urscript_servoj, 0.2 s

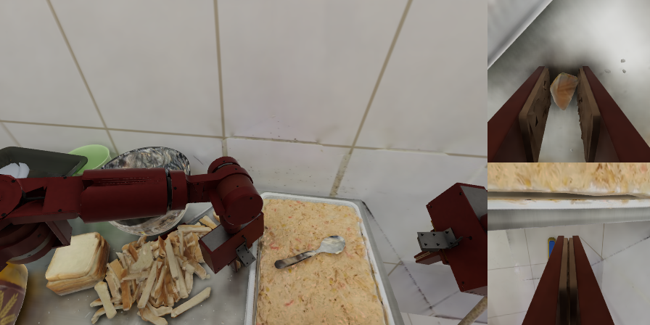R joints 72 74 -63 -102 138 41 -41, 478 -338 158, 17 7 -98, 98 -14 16, 0. L joints -28 106 20 -57 -112 73 70, 536 12 15, -7 -6 -100, -67 74 0, 15. Base. Camera 271 -2 570, 75 0 -66, 0 -100 0
servoj([1.2618, 1.3000, -1.0960, -1.7829, 2.4002, 0.7165, -0.7072]) # right
rq_move(255) # right
servoj([-0.4930, 1.8534, 0.3532, -0.9884, -1.9575, 1.2766, 1.2204]) # left
rq_move(204) # left
set_base([0.000, 0.000, 0.0000])

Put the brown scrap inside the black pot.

servoj([-0.5374, 1.8404, 0.3225, -0.9964, -1.9777, 1.3162, 1.2246]) # left
rq_move(227) # left
set_base([0.000, 0.000, -0.0001])
